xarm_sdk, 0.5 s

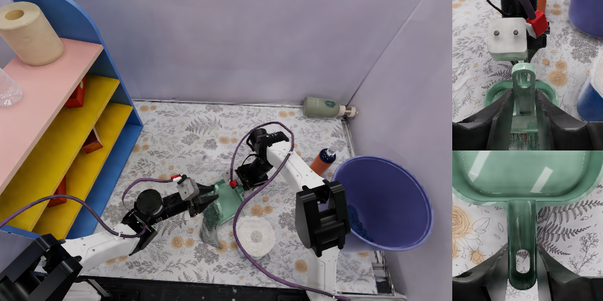R 371 -126 43, -22 41 -89, 88 48 0, 27. L 299 -6 154, 45 -89 -6, -89 -45 2, 20. Camera 48 -37 864, 49 0 -87, 2 -100 2
right.set_servo_cartesian([371.4, -126.5, 42.5, -180.0, -27.6, 118.8])
right.set_gripper_position(266)
left.set_servo_cartesian([299.3, -5.6, 154.4, 158.2, -86.4, -41.4])
left.set_gripper_position(205)

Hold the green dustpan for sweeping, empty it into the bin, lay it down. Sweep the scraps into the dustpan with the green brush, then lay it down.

right.set_servo_cartesian([372.1, -126.6, 51.3, -180.5, -30.1, 119.3])
right.set_gripper_position(0)
left.set_servo_cartesian([275.2, 37.6, 224.5, 170.8, -78.0, -53.3])
left.set_gripper_position(0)
